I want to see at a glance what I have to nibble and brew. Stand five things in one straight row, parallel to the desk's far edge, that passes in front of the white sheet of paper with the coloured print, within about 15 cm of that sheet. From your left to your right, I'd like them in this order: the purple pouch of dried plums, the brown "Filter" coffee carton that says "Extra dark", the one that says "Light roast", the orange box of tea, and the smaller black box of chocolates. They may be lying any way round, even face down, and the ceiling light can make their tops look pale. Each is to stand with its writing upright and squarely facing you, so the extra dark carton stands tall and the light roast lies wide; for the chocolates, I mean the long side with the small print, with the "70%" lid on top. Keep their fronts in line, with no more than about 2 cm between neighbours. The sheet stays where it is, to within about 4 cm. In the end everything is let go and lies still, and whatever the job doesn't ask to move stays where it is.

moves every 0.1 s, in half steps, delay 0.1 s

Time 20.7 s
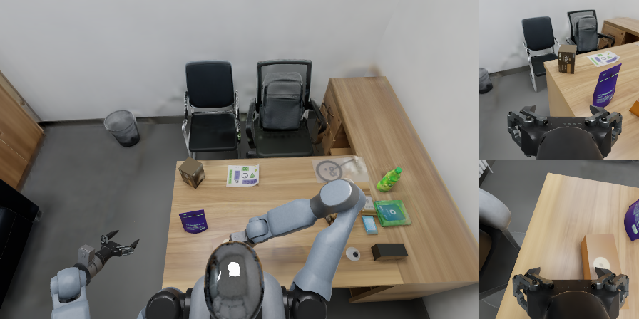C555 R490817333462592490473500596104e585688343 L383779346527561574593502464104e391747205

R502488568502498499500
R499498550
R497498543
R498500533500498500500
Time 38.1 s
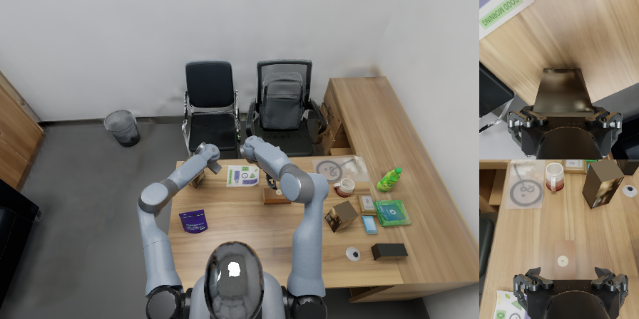C555 R546789415539592500503499400103e552677345 L435816446460588526446500416104e419723354

L497498503500500500460
L499494504500500500460
L497496503502500501460
L498496501502498501460
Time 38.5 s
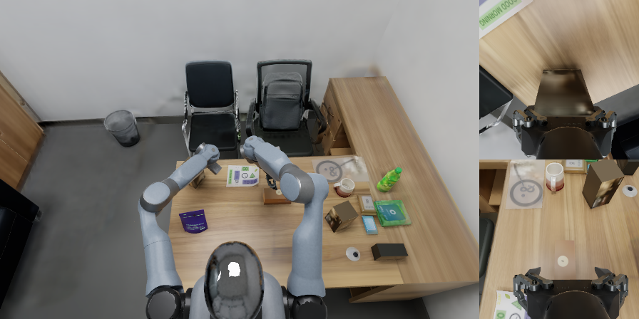C555 R546789415539592500503499400103e552677345 L435817446460588525446500416093e420722354

L499496502500500500460
L499492502
L499486502
L507464498499498496490
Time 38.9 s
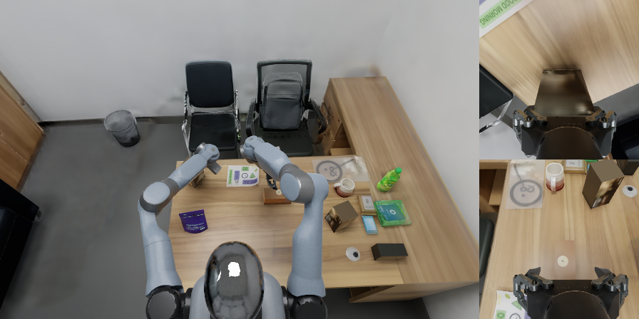C555 R546789415539592500503499400103e552677345 L434816446460588525446500416093e419721354

L514442494499496491490
L534428492498494480490e490450491
L551430484494492471490e488448490
L528454492496496484490
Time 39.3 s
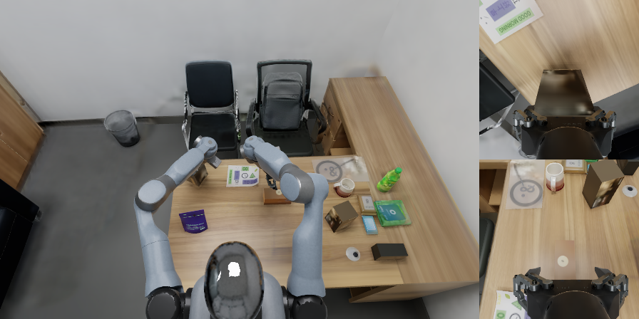C555 R546789415539592500503499400103e552677345 L440805444469593521450503414093e418715353

L504484499
L499504498
hold
hold
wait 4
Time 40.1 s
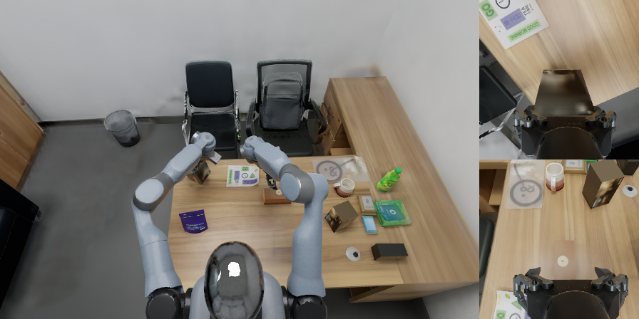C555 R546789415539592500503499400103e552677345 L442801443473594520451504413093e417712352

L526484489496496484490
L552466480492490470490
L546466487496492474490
L531476495497494482490
L526486491496496484490e501478496
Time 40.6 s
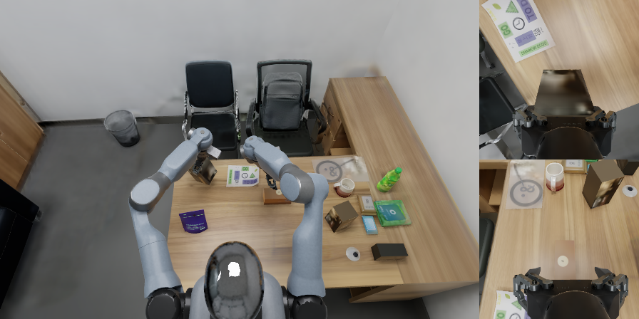C555 R546789415539592500503499400103e552677345 L450797440487598515456508411093e415711351

L530486492496496484490e502474494
L520484496497496489490
L525488495498496487490
L528490492496496484490
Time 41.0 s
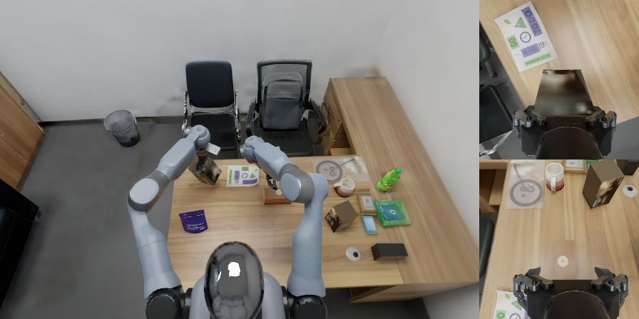C555 R546789415539592500503499400103e552677345 L455794438497599512460509409093e415709351

L528492490497496482490
L528492490496496484490e495486494
L525492493498496487490e501480496
L522492496498496487490
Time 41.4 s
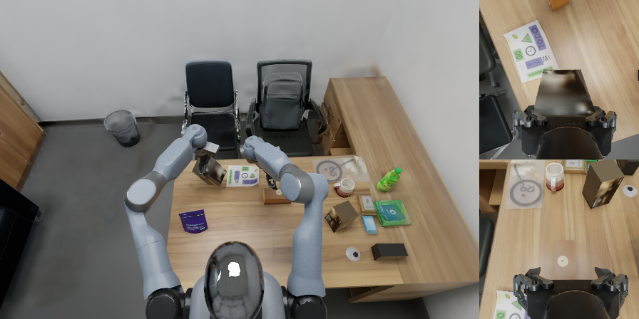C555 R546789415539592500503499400103e552677345 L461793435508599509464511407093e413708350

L527494494496496484490
L528496492496494484490
L530494492496494484490
L525496493498496487490e497492497
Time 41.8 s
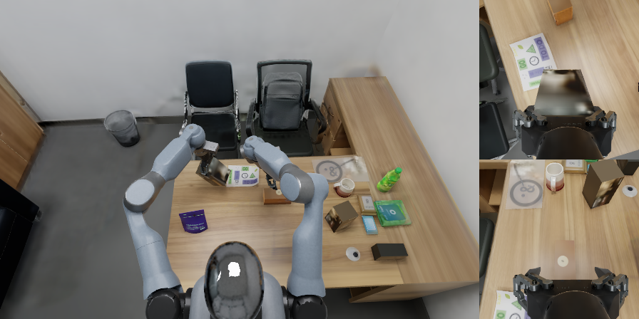C555 R546789415539592500503499400103e552677345 L466792434518598506468512406093e412708349

L525498493498496487490e497492497
L523498492496496486490
L528498492497496482490
L530500492497496482490
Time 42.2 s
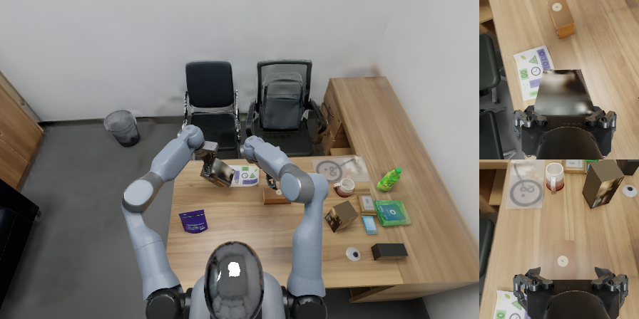C555 R546789415539592500503499400103e552677345 L471792432527596504472512405093e411708349

L524500491496496486490
L528502492496496486490
L528504492496496484490e491502495
L530504490496494484490e489502495
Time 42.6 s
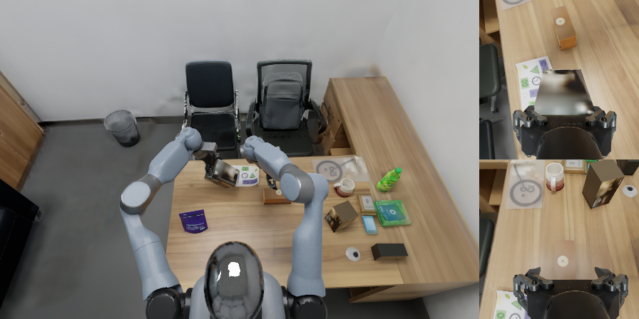C555 R546789415539592500503499400103e552677345 L476793430537593502477512403093e408711348

L526504489496494484490
L524502491498496487490
L524508491498498487490
L532504491496496484490
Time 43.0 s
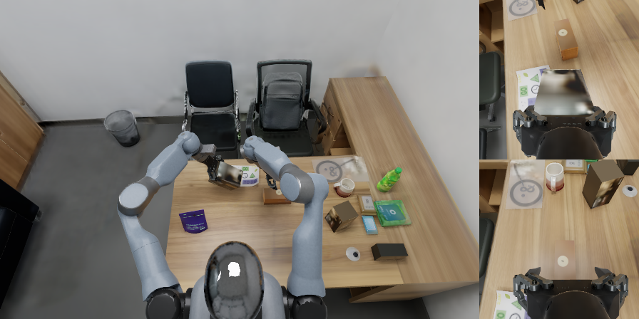C555 R546789415539592500503499400103e552677345 L481794428546589502481512402093e406713347

L528508490496494484490
L528508490496496484490
L526506489496496484490
L528508492496496484490
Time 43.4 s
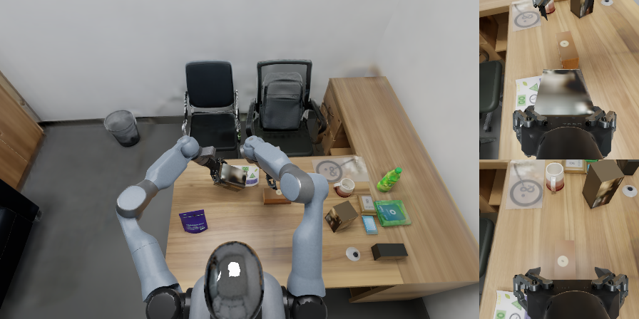C555 R546789415539592500503499400103e552677345 L486796426555583501486511402093e403717347

L528510492496496484490
L528510490496496484490
L526510489496496484490
L528510492496496484490
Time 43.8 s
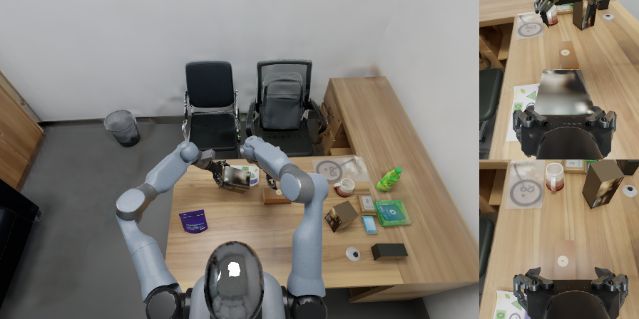C555 R546789415539592500503499400103e552677345 L491799424563577501490509401093e401722346

L519506493499498491490
L518506495499498491490
L523506494498496487490
L524514491496496486490
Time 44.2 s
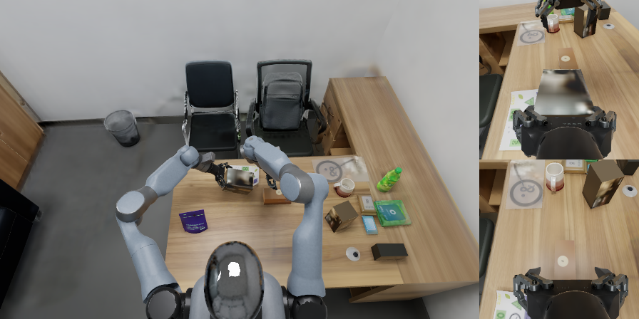C555 R546789415539592500503499400103e552677345 L495801423569572501493508401093e400726346

L524516491496496486490
L527512494498496485490
L521510494497496489490
L519512493497496489490
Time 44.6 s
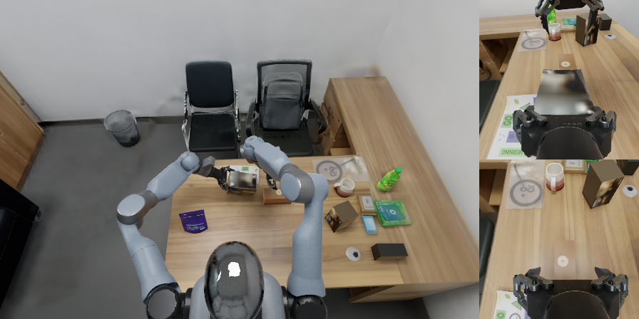C555 R546789415539592500503499400103e552677345 L499805421575566501496506400093e399731345

L523512494497496489490
L521520492497496489490e502510501
L521516494498496487490e504508501
L519520491499498489490
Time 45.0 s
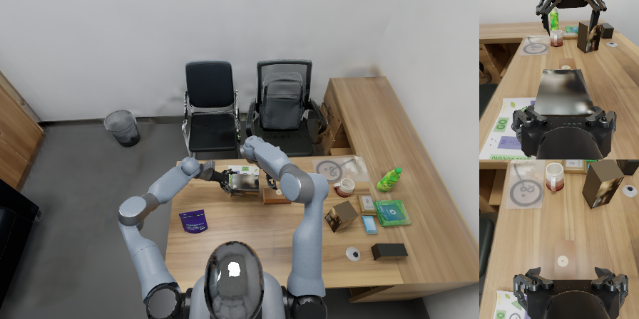C555 R546789415539592500503499400103e552677345 L503808420580560502500504400093e399735344

L521520494497498489490
L516514495496498493490
L513512500500496494490
L511514504500496494490
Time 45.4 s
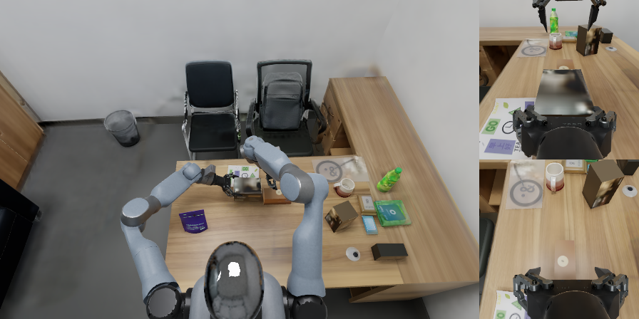C555 R546789415539592500503499400103e552677345 L506813418583555502501502400093e400738345

L512524495498498493490e512502508
L511524499498498493490e516498509
L508526500499498496490
L507514504
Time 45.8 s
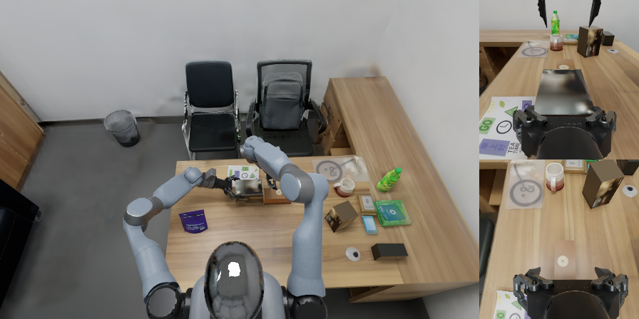C555 R546789415539592500503499400103e552677345 L508818417585552503503501400093e402740345

L504518501
L503520505
L501520502e516496509
L501512502e514486510
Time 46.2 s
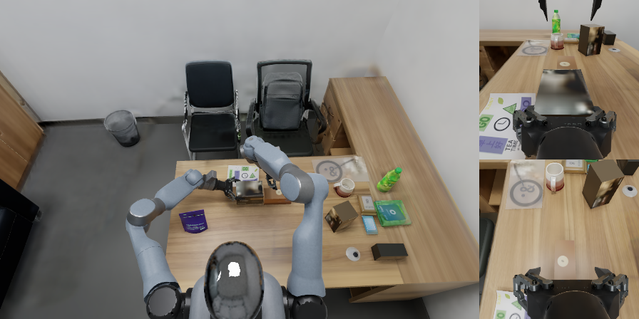C555 R546789415539592500503499400103e552677345 L509822417586551503503501400093e403742346

L500502506
L500500506501500498514
L501500504501498498511
L501500502501498498509
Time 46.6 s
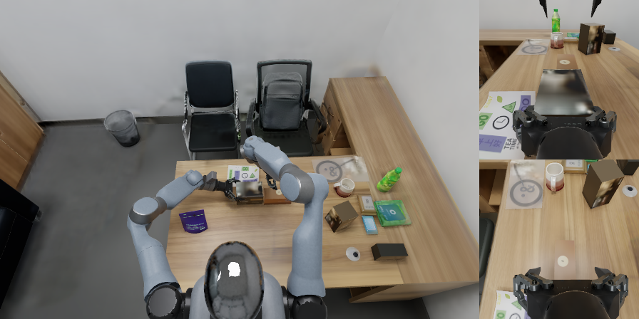C555 R546789415539592500503499400103e552677345 L509823417586551503503501400096e405741347

hold
hold
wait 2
L489492501
L479486500
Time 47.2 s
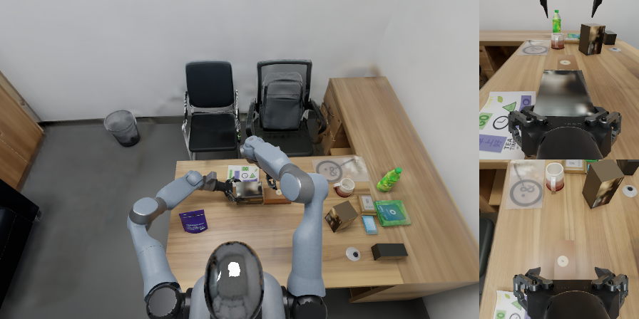C555 R546789415539592500503499400103e552677345 L508823417587550504504501400102e405740347

L481486500e496474501
L459470498e481462494
L430456495
L430432502
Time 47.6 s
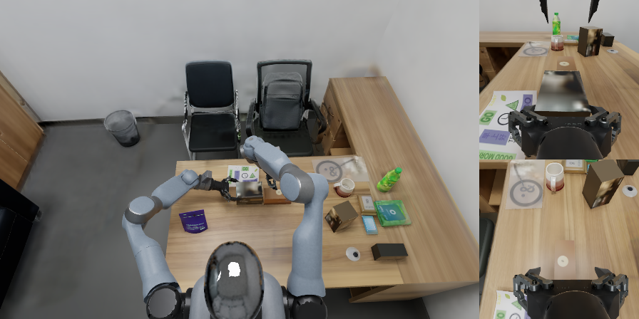C555 R546789415539592500503499400103e552677345 L501819417587550503504501400102e401736346

L455418497
L481432494
L490454497
L499480496
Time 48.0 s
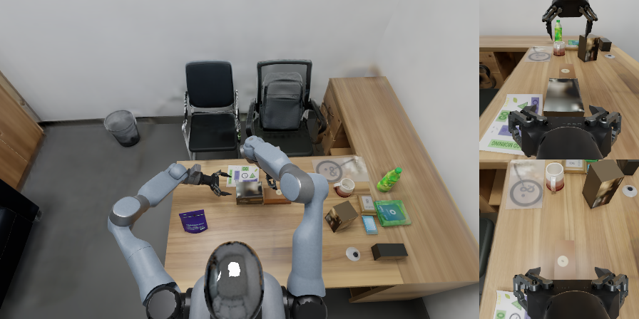C555 R546789415539592500503499400103e552677345 L492806417587550504504501400102e393728341

L501490498
hold
hold
hold
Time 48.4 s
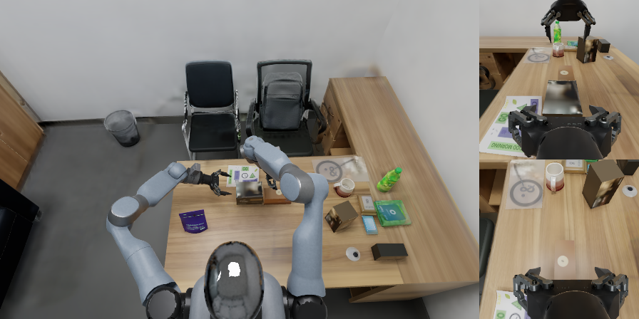C555 R546789415539592500503499400103e553676344 L492804417587550504504501400102e393727341

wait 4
R511496504e505498497
R540484506502506501500e517488491
R583466509505514504500e537474480
R624450506506520506500e557462465
R657440498508526509500e571456453
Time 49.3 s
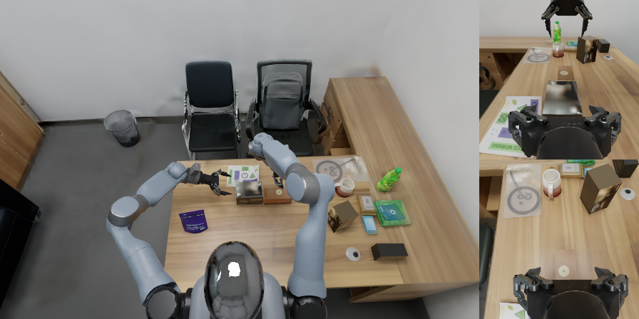C555 R558785416537593499497501400103e558673341 L492804417587550504504501400102e393727341

R679438483510530514500e583452440
R692438467513534519500e596452425
R695448442515538526500e604458413
R688464424518540531500e608468401
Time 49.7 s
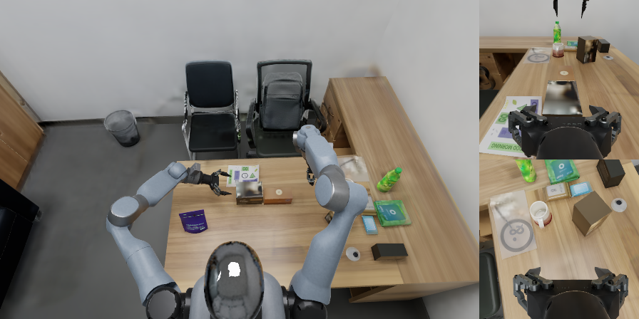C555 R594774411524597500474506404103e576665329 L492804417587550504504501400102e393727341

R677482408519540535500e610482393
R653506396521540542500e609498389
R627528392524540545500e606512386
R599548394526538546500e599528388
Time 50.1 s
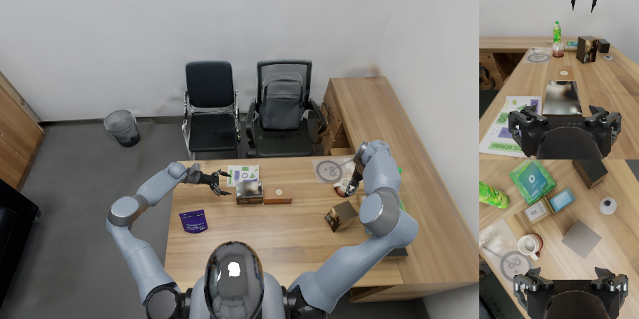C555 R628772392498599511446508416103e598663307 L492804417587550504504501400102e393727341

R567564403527536548500e592544396
R538576416525534547500e582556408
R517582432524530545500e573564420
R497580449523526542500e563568431
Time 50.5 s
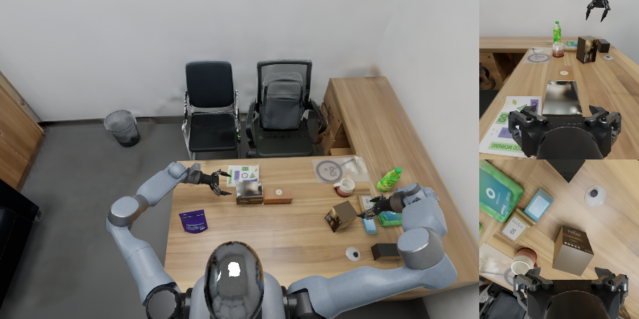C555 R641786374470589534425500434103e617672287 L492804417587550504504501400102e393727341

R485574460520524537500e550566444
R477564472517522532500e539560455
R474552482513516525500e529550467
R478536491511510518500e521538479
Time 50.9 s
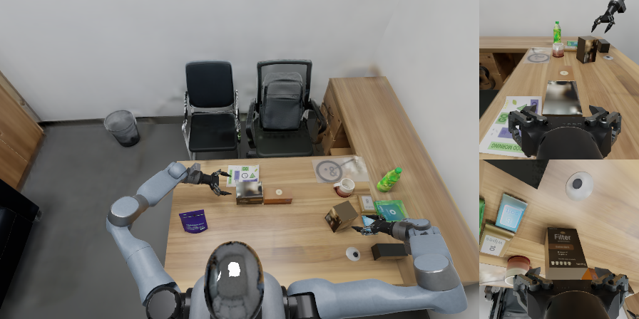C555 R638801366456574551416487447103e627685276 L492804417587550504504501400102e393727341

R486518498507506511500e512522489
R496506499e504508495
hold
hold
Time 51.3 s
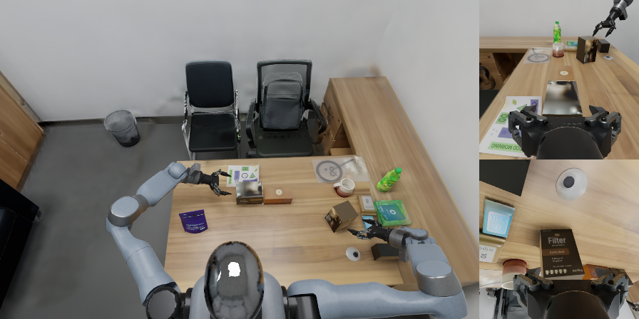C555 R635805365453569556415484449103e629690274 L492804417587550504504501400102e393727341

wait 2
R501502504
R500506508
R498510514
R499514516
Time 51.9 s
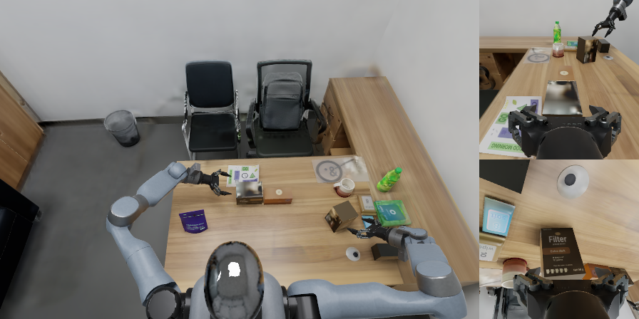C555 R635805367453568556415484449103e630691274 L492804417587550504504501400102e393727341

R497516516
R498518514
R492516512501502498500
R487514509501504498500
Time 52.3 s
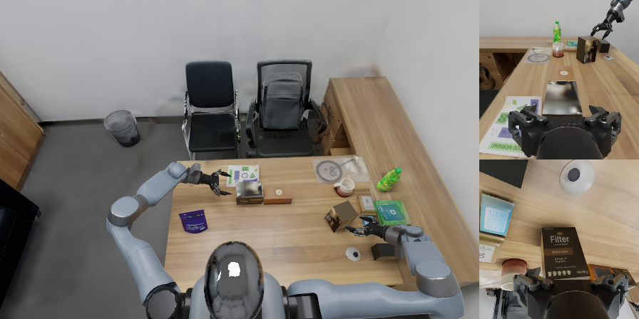C555 R634808370454568557415485450103e631694275 L492804417587550504504501400102e393727341

R479514506501504498500
R481514507501504496500
R483516507502508492500
R489518509503510490500
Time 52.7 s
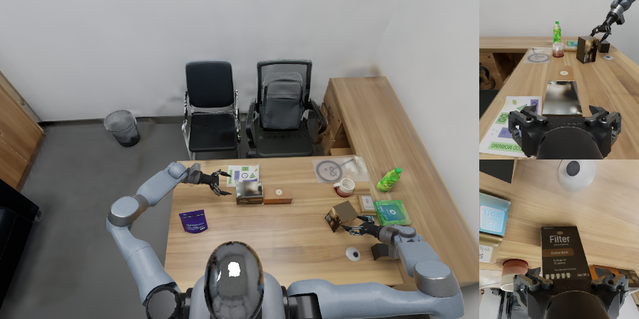C555 R632811373459569560412488453103e631693275 L492804417587550504504501400102e393727341

R489522515504514487500
R497526524506520481500
R489520515504512489500
R485514508501504496500
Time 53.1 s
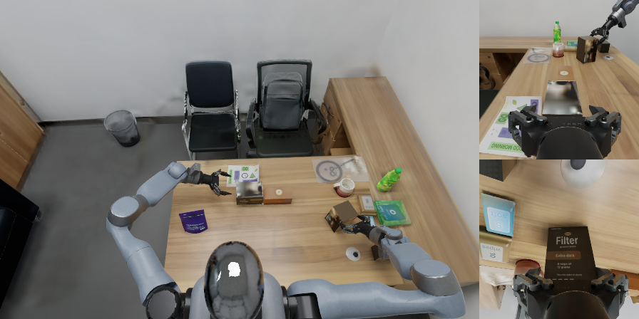C555 R632815377474570567407500464103e630691275 L492804417587550504504501400102e393727341

R496508505501502498460
R496504499498500499460
R499502498498500499460
R499504496498500499460
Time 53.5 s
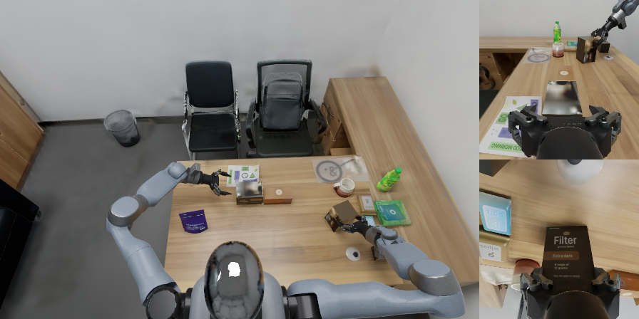C555 R631816378476570567406501465088e630692275 L492804417587550504504501400102e393727341

R499504496500500500460
R501504496499500502460
R501498498
R501492498
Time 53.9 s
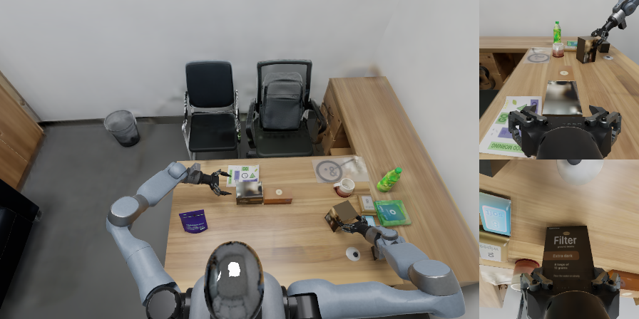C555 R631816378476570567406501465088e630691275 L492804417587550504504501400102e393727341

R494466498495504503490
R487442500494508505490
R474432504490514512490
R462440501486520519490
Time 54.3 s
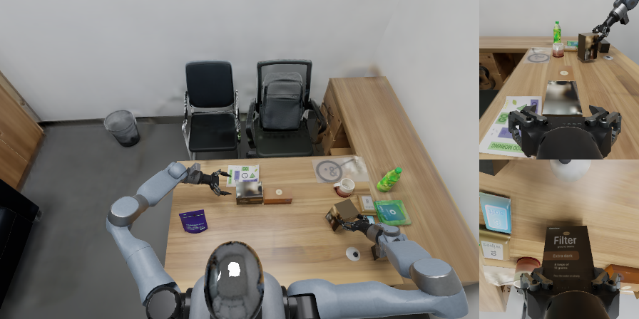C555 R629809377477573565405496471088e627685274 L492804417587550504504501400102e393727341

R474460504493510510490
R488482505
R499496504
R501496504
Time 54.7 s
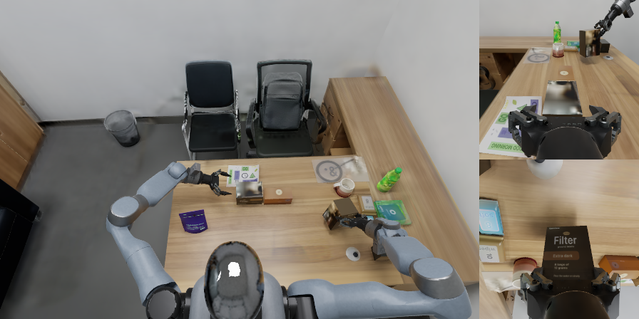C555 R625804376477575562403489477088e624679273 L492804417587550504504501400103e393727341

R501496504
R501494504
R501496504
R501496504
R501496504
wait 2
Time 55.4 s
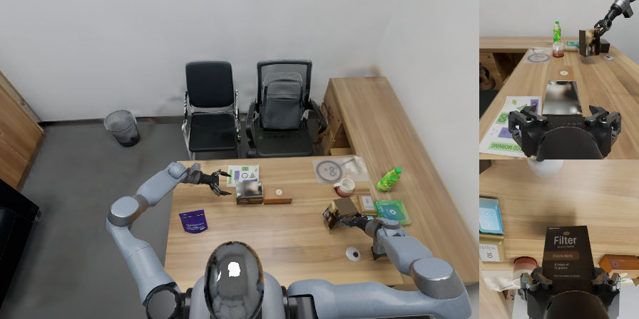C555 R625803377477574563403489477087e624679273 L492804417587550504504501400103e393727341

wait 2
R484486497491512510490
R466474496482522518490
R455468497482524519490
R456474495480524519490
R456480493480524519490
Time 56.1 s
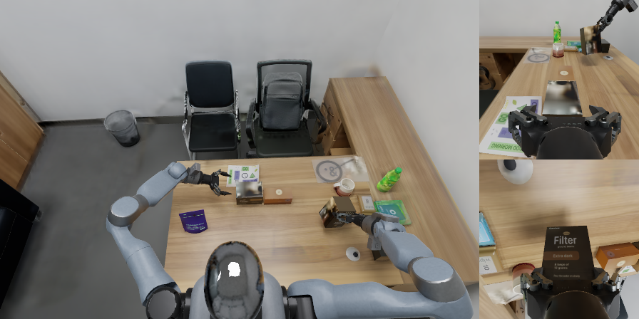C555 R619798376477578558403475495087e621675272 L492804417587550504504501400103e393727341

R456480495480524519490
R457486491477522520490
R456488493479522521490
R459492492480524519490
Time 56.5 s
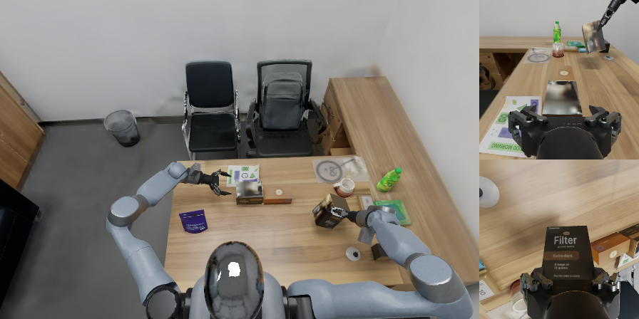C555 R611794376474583550410461518087e618671272 L492804417587550504504501400103e393727341

R459494490478524518490
R459496492478524518490
R459498492478524518490e469470541
R457502489477522520490e465468546
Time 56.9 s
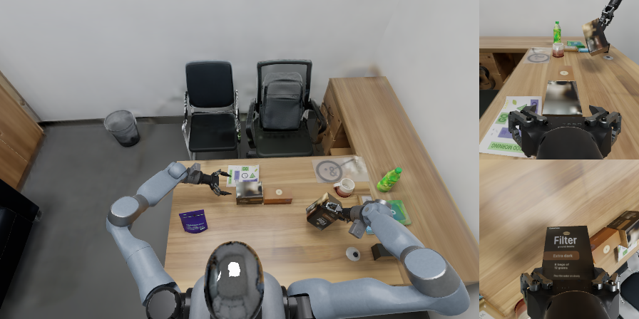C555 R602792375471585543422453541087e615667276 L492804417587550504504501400103e393727341

R460504488478522518490
R462506488478524518490
R459506490478524518490
R457510489477524520490
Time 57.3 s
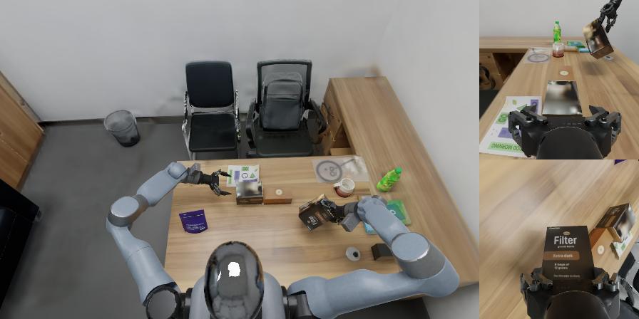C555 R594791374465587536439450561087e608662285 L492804417587550504504501400103e393727341

R457510489477524520490
R461514490478524518490
R461514490478524518490e501508525
R459516490477524520490e514518515
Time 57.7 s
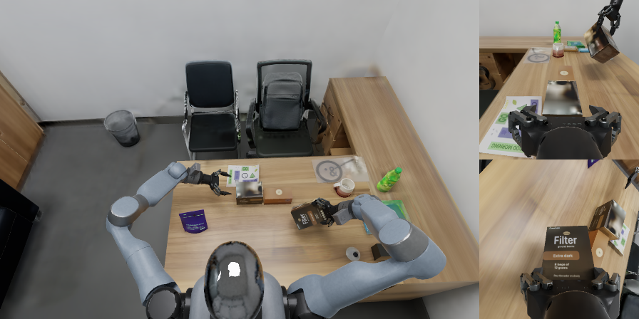C555 R585793373459586530460453579087e604660293 L492804417587550504504501400103e393727341

R457516495479524521490
R460520494480524519490
R461522490478524518490e529530507
R459526490477524520490e545542495
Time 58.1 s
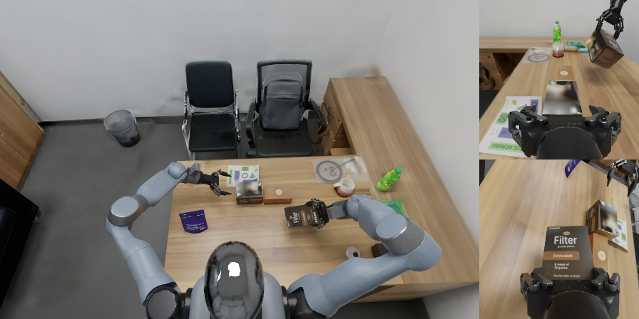C555 R577796373452584526483462591087e605663297 L492804417587550504504501400103e393727341

R453522496480524523490
R456526495481524521490
R459532492479524521490e531540509
R457536489477524520490e538546507
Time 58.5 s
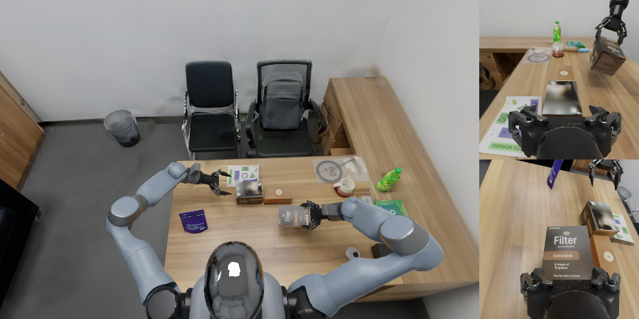C555 R568801372444579524506475597087e612670299 L492804417587550504504501400103e393727341

R454536492479526521490
R456542493479524521490
R455550488479524521490
R466560489483520516490
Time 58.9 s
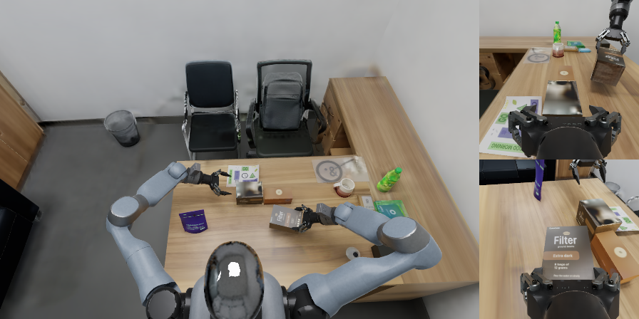C555 R559808372437574524528493596087e617680302 L492804417587550504504501400103e393727341

R473566492488514513490
R485558493493508508490
R495546496
R496526499
